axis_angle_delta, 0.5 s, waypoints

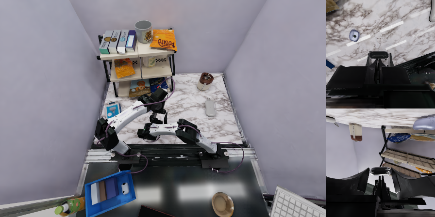R 261 55 142, 90 -33 -30, 30 95 -14, 69. L 263 59 182, 46 -27 -85, -32 -94 12, 0. Camera -166 47 964, 49 0 -87, -1 -100 0

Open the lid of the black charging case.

right position: 0.3 -0.3 -0.2; rotation: 0.06 0.67 -0.74 1.2; gripper: 2.7
left position: -0.7 0.2 0.7; rotation: -0.50 -0.74 0.46 1.5
